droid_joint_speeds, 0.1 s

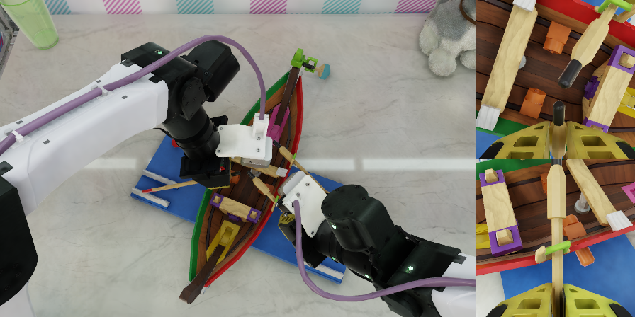R joints 47 73 25 8 1 -2, 234 -62 83, 54 54 -65, 74 -67 5, 6. L joints -35 112 91 -64 18 56, 296 44 112, -10 -30 -95, -99 4 10, 11. Camera 12 2 714, 46 3 -89, 1 -100 -2

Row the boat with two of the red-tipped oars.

[0.01, 0.01, 0.02, -0.03, 0.01, 0.01, 1.00, 0.01, 0.02, 0.02, -0.01, 0.02, 0.05, 1.00]
